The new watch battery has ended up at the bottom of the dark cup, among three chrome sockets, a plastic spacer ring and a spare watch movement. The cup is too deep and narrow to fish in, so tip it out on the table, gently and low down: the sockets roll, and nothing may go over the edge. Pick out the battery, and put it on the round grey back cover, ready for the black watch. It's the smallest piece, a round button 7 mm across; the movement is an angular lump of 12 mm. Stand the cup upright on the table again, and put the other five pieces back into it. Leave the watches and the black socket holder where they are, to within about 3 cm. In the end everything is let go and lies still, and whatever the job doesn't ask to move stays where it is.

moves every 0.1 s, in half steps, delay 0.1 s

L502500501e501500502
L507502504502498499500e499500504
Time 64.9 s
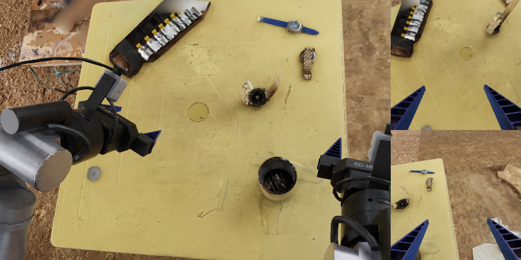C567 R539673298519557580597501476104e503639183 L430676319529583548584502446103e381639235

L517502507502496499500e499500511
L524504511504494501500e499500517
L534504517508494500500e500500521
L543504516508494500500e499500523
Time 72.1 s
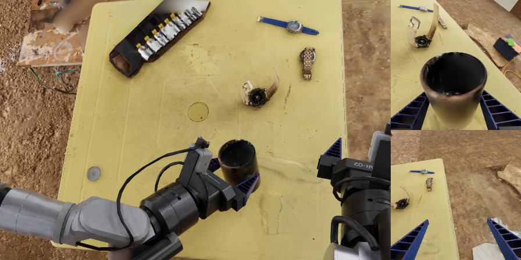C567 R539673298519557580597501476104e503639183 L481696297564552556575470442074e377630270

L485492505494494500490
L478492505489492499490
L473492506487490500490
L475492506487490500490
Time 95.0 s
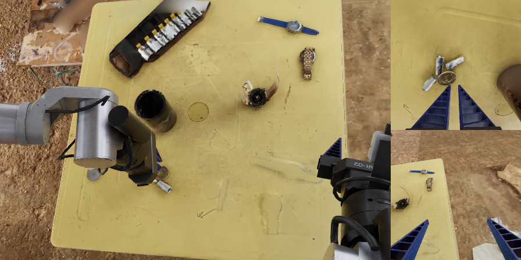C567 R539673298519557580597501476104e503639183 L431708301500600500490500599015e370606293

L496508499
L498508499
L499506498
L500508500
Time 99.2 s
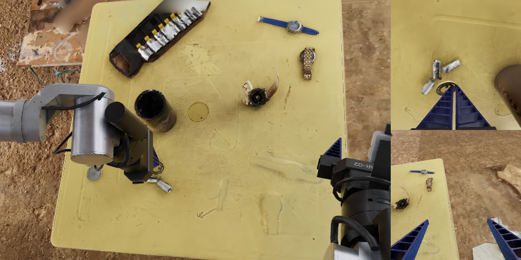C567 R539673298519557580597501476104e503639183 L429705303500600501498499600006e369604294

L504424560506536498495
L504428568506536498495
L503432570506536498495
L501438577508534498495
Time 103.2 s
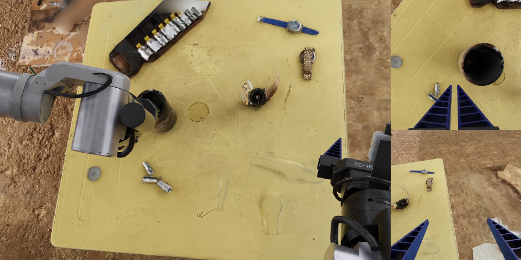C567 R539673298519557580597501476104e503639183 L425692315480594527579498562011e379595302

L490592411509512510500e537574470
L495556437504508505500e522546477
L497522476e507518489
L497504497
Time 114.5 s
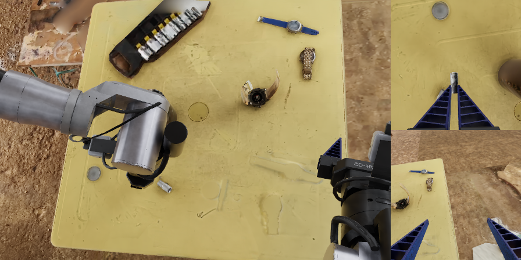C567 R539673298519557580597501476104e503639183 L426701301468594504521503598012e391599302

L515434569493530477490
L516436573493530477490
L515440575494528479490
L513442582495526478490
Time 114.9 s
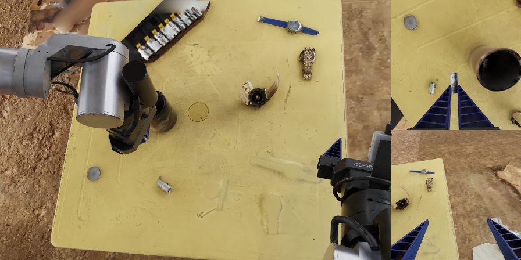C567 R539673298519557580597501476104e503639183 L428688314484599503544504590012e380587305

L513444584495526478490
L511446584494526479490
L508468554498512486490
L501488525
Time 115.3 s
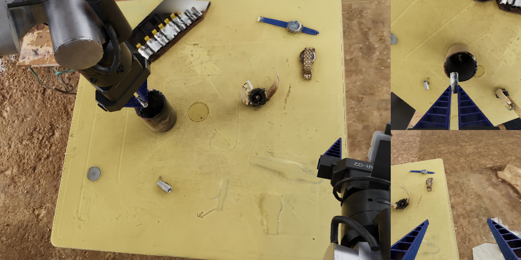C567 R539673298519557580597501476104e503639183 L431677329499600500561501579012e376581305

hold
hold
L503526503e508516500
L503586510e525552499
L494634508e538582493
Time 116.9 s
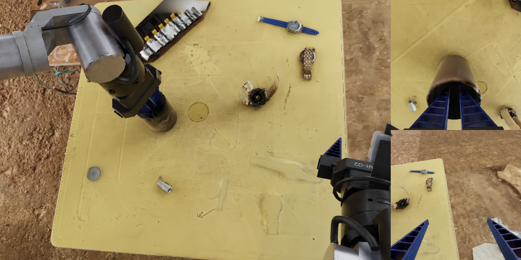C567 R539673298519557580597501476104e503639183 L430697332500600500563500578018e381592303

L502438493500538500500
L504432484500538500500
L502432453500540500500
L502436424500540500500
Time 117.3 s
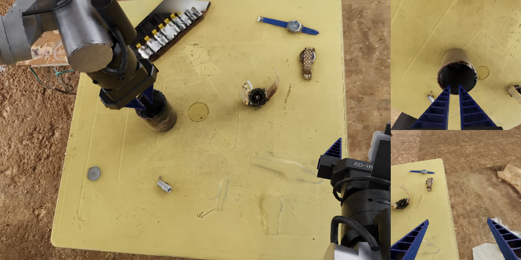C567 R539673298519557580597501476104e503639183 L430684329500600500581500558017e377585304

L502464445499524498500
L500490481500508500500
hold
hold
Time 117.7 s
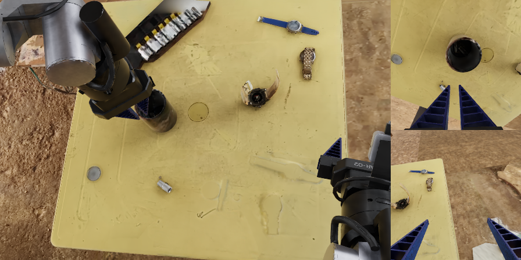C567 R539673298519557580597501476104e503639183 L430678321500600500589500546017e373581304

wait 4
L498516492e500508500
L493556471501500504500e503532497
L489602436e507562489
L492624404499504502500e507578481
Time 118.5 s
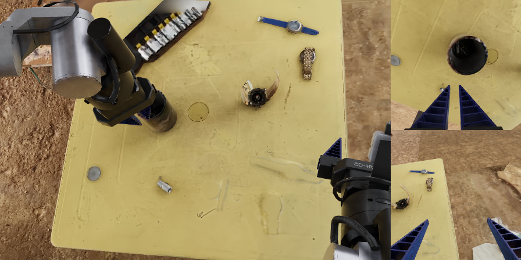C567 R539673298519557580597501476104e503639183 L430686318499600502589500546017e374585303

L495620387496504501500e505580475
L503596388494504495500e504570474
L505560421494504495500e500544481
L502524464e501518491
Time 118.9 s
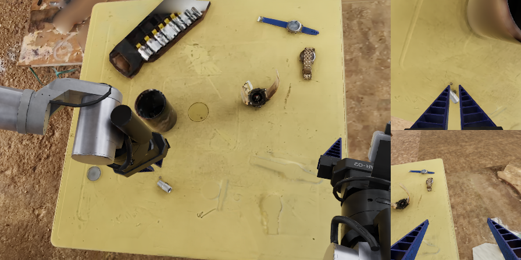C567 R539673298519557580597501476104e503639183 L430707298500600501590500544017e375599299

L500504494
hold
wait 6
L501504502
L500506500
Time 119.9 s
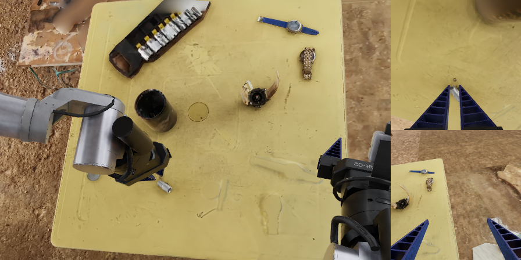C567 R539673298519557580597501476104e503639183 L430709295500600500590500543017e375601298

L500508500
L501510498
L499510498
L499510498
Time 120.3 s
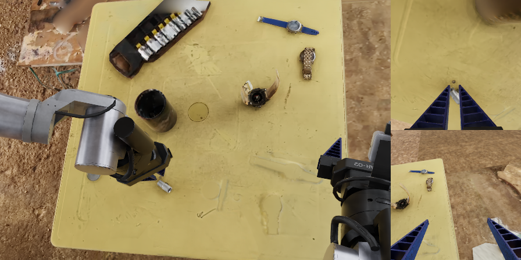C567 R539673298519557580597501476104e503639183 L430711295500600500590500544017e375602298

L499510498
L499510498
L498510499
L498510499
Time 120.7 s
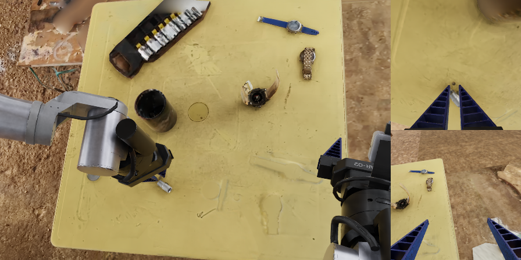C567 R539673298519557580597501476104e503639183 L430712295500600500590500544017e376603297

L499510496
L499508498
L499504498
hold
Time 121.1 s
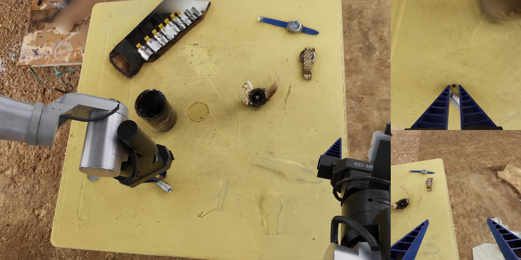C567 R539673298519557580597501476104e503639183 L430714295500600500590500544017e376603297

L500500500
hold
hold
hold
L500502500
L498502499
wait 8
L498502499500500500484
L498502499500500500484
L497500497500500500495
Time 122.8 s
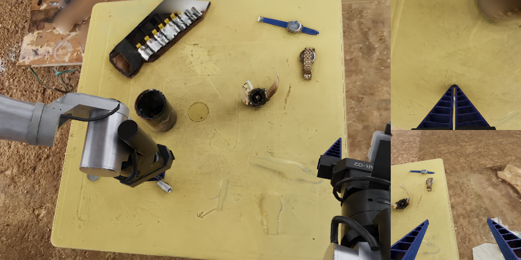C567 R539673298519557580597501476104e503639183 L430714295500600500590500543005e376603297

L497500497
hold
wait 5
L500480500
L500460500
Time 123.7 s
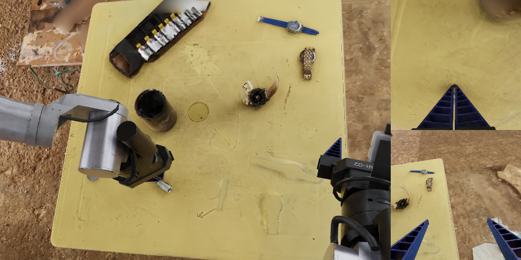C567 R539673298519557580597501476104e503639183 L429713295500600500590500543005e375602297

L473442508500516500496
L443432511502534499496
L457458509502522499496
L494486500
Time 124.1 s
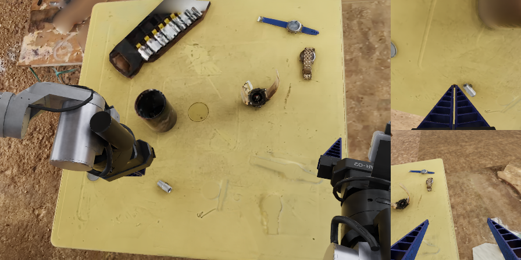C567 R539673298519557580597501476104e503639183 L422703296499600500595501531005e369594298

L506498500
L505498503
L503498503
L503498503
L502500501
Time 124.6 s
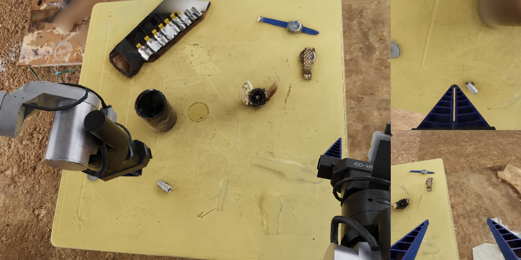C567 R539673298519557580597501476104e503639183 L421702296500600500595500530005e367593298

L502500501
L485506505e491498497
L438522510498500499496e462490485
L379536514498500501496e434478468
L343538514499500502496e425470460
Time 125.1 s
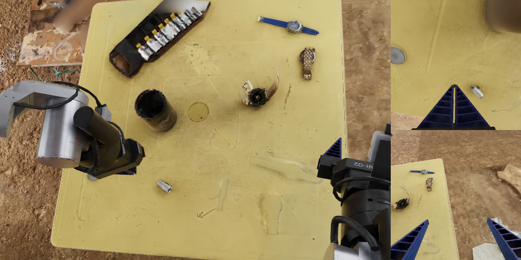C567 R539673298519557580597501476104e503639183 L414704297502600499596498529005e362591296

L348530509501502504496e436468461
L391516506e458476473
L453506498e484490488
L489502499
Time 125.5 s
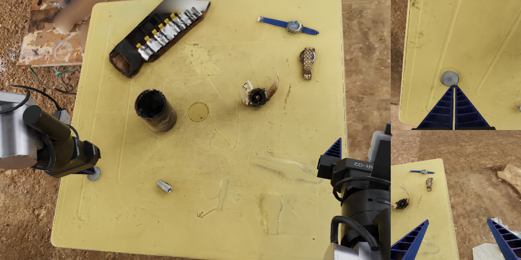C567 R539673298519557580597501476104e503639183 L389709299500600500596500528005e351585290

hold
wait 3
L498504499
L498506499
L498508499
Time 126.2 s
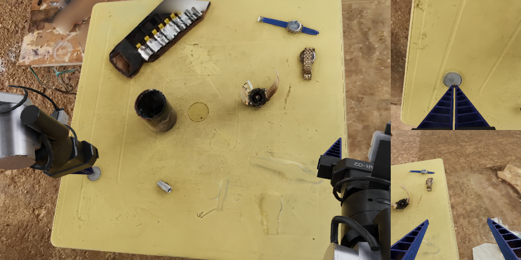C567 R539673298519557580597501476104e503639183 L388710299500600500596500528005e351585289

L498510499
L498510499
L498508501
L498508501
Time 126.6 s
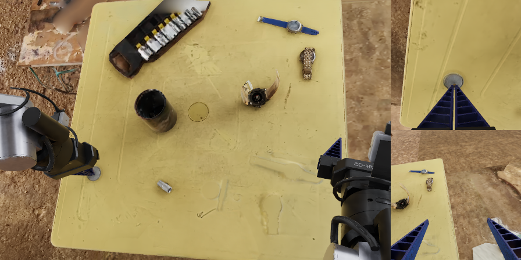C567 R539673298519557580597501476104e503639183 L388711299500600500596500528005e351586289

L499508498
L499508498
L500504500
hold
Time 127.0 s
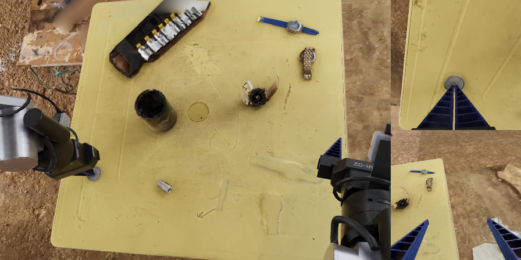C567 R539673298519557580597501476104e503639183 L387712299500600500596500528005e351587289

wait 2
L500500500500502500514
L500500500500502500509
L500480500498494499505
L502460499494486495500
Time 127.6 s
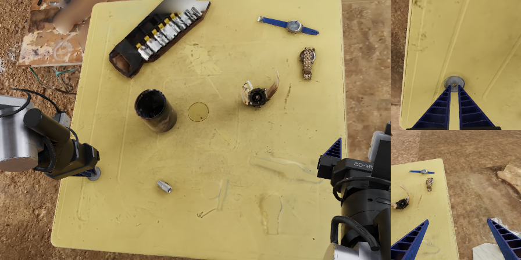C567 R539673298519557580597501476104e503639183 L387712299500600499596500529014e351587289

L535442498491476492500
L570434491486468490500
L553458496493482492500
L516486504
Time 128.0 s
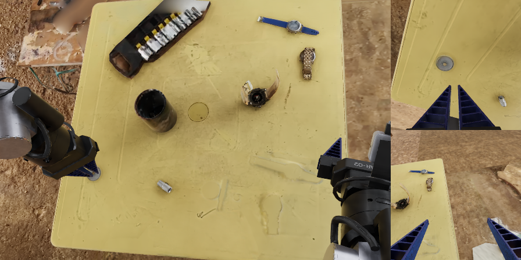C567 R539673298519557580597501476104e503639183 L395702297506600492589498545014e350581290

hold
hold
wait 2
L520506496497492497500e507510504
L570520489488472489500e523534514
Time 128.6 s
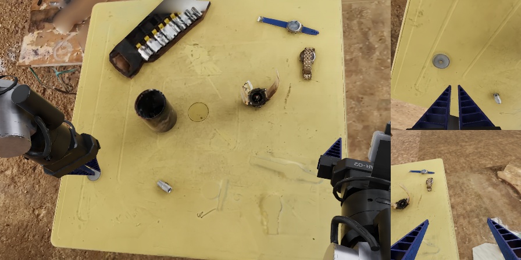C567 R539673298519557580597501476104e503639183 L396701297507599492588497547014e351582290

L626534482480452483500e544562522
L653534480478442482500e557572522
L644526479476446482500e555564517
L596514487482464489500e538542509
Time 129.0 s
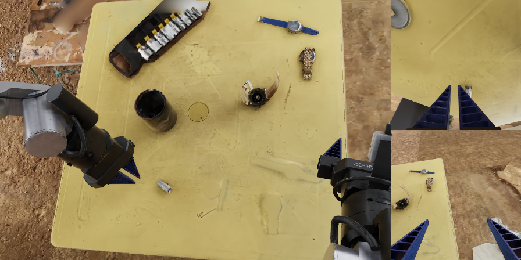C567 R539673298519557580597501476104e503639183 L422707292523596482566498575014e358592293

L538506501495486497500e518516503
L507500504
hold
hold
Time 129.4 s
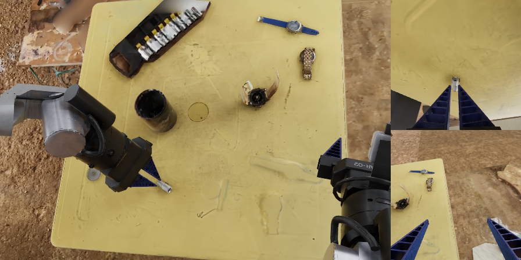C567 R539673298519557580597501476104e503639183 L430708291528594480557500582014e363596294

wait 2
L502504501499500498508
L504506499499500498508
L502508499500500500505
L504508499
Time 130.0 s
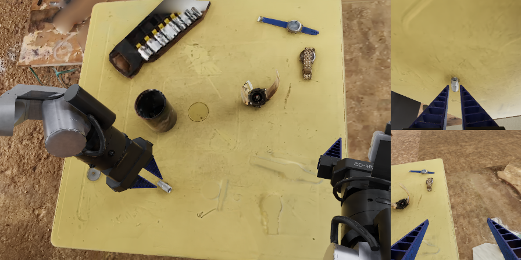C567 R539673298519557580597501476104e503639183 L430709291528594480557500582021e363597294

L501510498
L501510498
L501510498
L503510497
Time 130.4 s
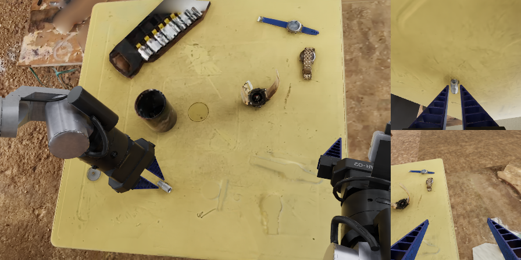C567 R539673298519557580597501476104e503639183 L431710291528594480557500582021e364598294

L501510498
L501510498
L501510498
L501506498
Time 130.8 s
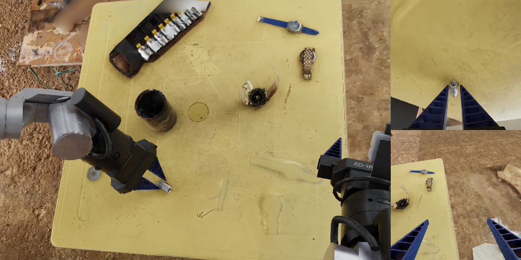C567 R539673298519557580597501476104e503639183 L432712291528594481557500582021e365599294

L499504498
hold
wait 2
L500502500500500500479
L500502500500500500479
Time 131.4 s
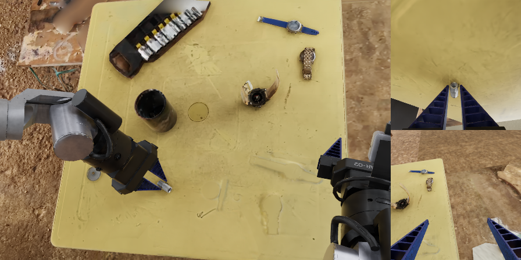C567 R539673298519557580597501476104e503639183 L432712291528594480557500582017e365600294

L500500500500500500488
L500500500500500500488
L500500500500500500488
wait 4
L499482504
L499466509
L500436535506508505490
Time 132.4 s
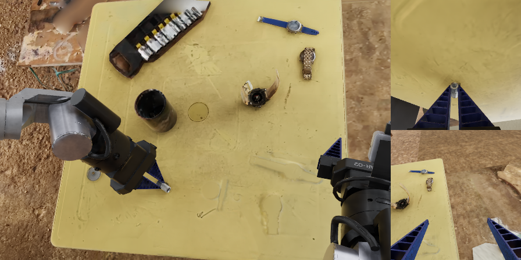C567 R539673298519557580597501476104e503639183 L431711291528594480557500582013e364598295

L498416555512516511490
L502412575514518512490
L501418577514518512490
L499424584516518512490
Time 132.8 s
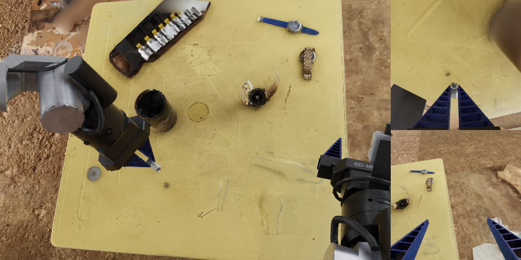C567 R539673298519557580597501476104e503639183 L429695302518597484566500575013e365588299

L497426587514518510490
L496430591514516512490
L494434596516516512490
L497436593514516512490
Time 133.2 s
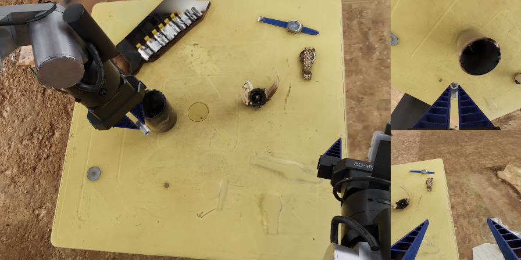C567 R539673298519557580597501476104e503639183 L428681320507600493576500565013e369580302

L496438595514516512490
L501462558510510505490
L501486518
hold
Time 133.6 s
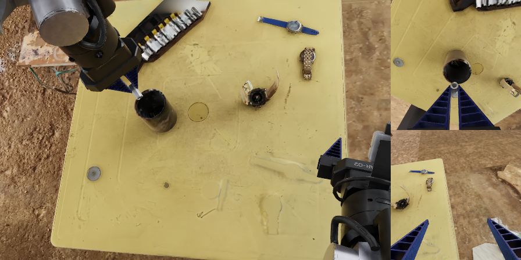C567 R539673298519557580597501476104e503639183 L427672334500600500581500558013e375577305

hold
L505530503e511518503
L515602502498498501490e537558503
L516658491e554590498
L504634484e539576492
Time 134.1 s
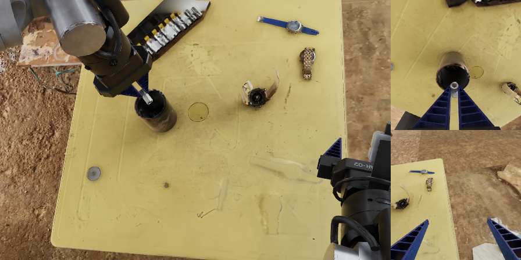C567 R539673298519557580597501476104e503639183 L430685334501600500581499558013e379583305

L496560493e515534493
L499510502
hold
hold
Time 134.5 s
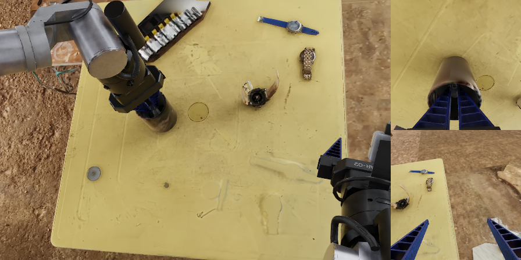C567 R539673298519557580597501476104e503639183 L430698332500600499581501559013e383591304

hold
L502494501502500499514
L502490499502502499505
L502472499500518500500
L500454500500532500500
L503442495501536498500
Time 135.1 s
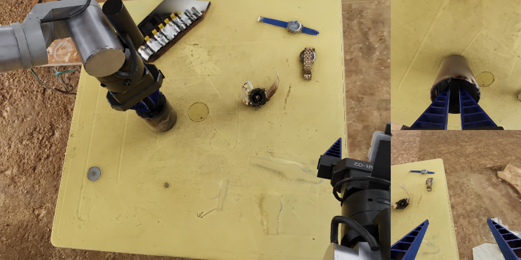C567 R539673298519557580597501476104e503639183 L430694332499600500586501551018e382589305

L504438484499538498500
L508436451500530500500
L513434425500520500500
L510464445498512501500
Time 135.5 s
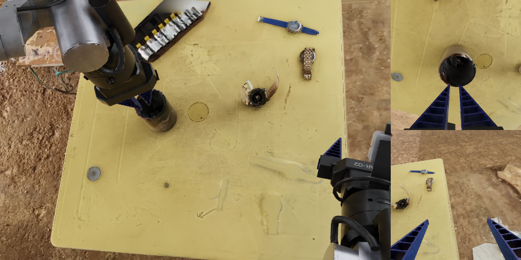C567 R539673298519557580597501476104e503639183 L430681326500600500595500531018e377581305

L503490482
hold
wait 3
L498508494e498504499
L496532480501496502500e501518498
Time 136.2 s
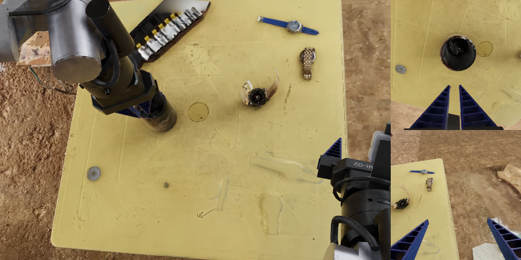C567 R539673298519557580597501476104e503639183 L431678322499600500596501528018e376579305

L496562459501492504500e508536498
L497584434502490506500e511550495
L501592416499488504500e514560490
L508590401498488501500e512564486
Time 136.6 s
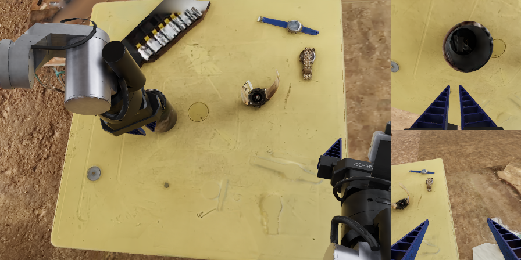C567 R539673298519557580597501476104e503639183 L431691313496600503594502535018e377586304

L511582400497490497500e509562483
L514566402494492495500e507556481
L515548418494492495500e505544484
L512528444496494495500e503526489
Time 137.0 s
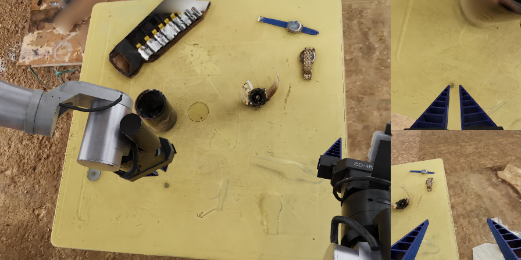C567 R539673298519557580597501476104e503639183 L433706295498600501591501542018e379598301

L503512476e501510496
L500504494
hold
hold
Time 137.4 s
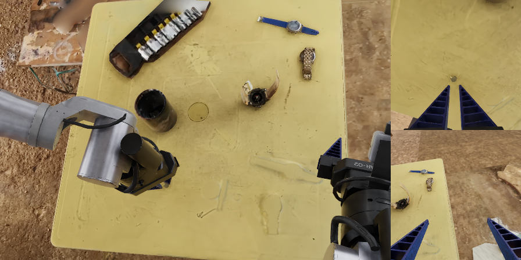C567 R539673298519557580597501476104e503639183 L434709290500600500590500544018e379601300

hold
L499504498500500500504
L498506501
L498508501
L498508501
L498506499
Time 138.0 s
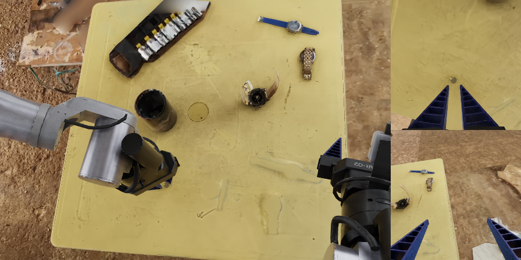C567 R539673298519557580597501476104e503639183 L434710290500600500590500544021e380601299

L498506501
L500508500
L498510499
L498510499
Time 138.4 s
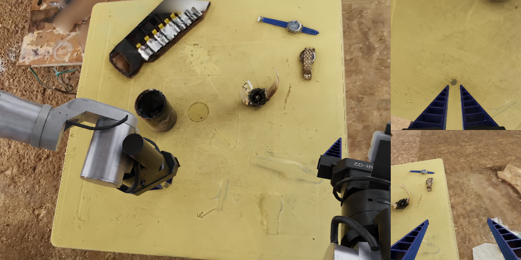C567 R539673298519557580597501476104e503639183 L434711290500600500590500544021e380602299

L499510498
L500510500
L500510500
L498506501
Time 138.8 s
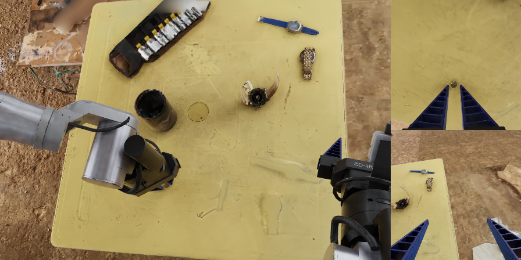C567 R539673298519557580597501476104e503639183 L434713290500600500590500544021e380603299

hold
hold
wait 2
L500500500500502500479
L500500500500500500479
